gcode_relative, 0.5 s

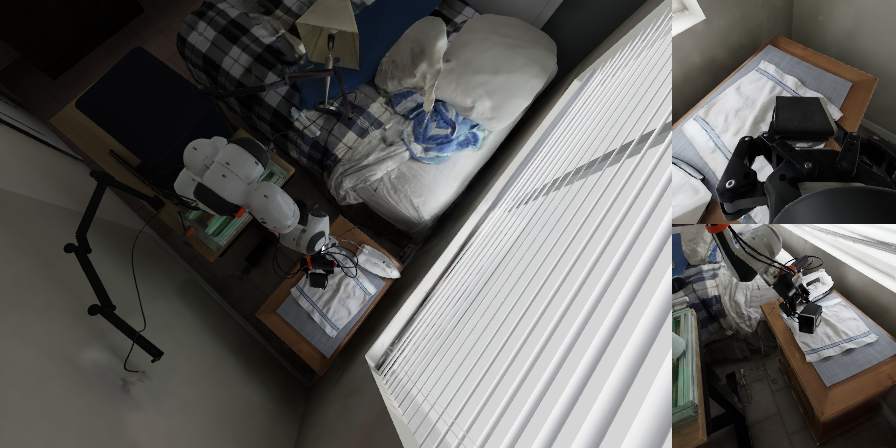R 518 -54 388, 37 -57 -73, -84 -54 0, 85. Camera 616 -35 1624, -15 18 -97, 78 62 0

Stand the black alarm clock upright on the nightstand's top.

G91 G1 X-2.1 Y16.4 Z-15.4 A-0.6 B0.0 C0.1 S44.5
